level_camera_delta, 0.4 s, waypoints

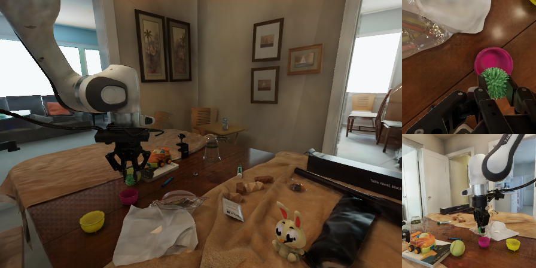R -232 300 589, -1 100 -4, -99 -2 -14, 28. Camera 385, 0 25 97, 100 0 0

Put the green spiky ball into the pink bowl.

R493517489505510498472
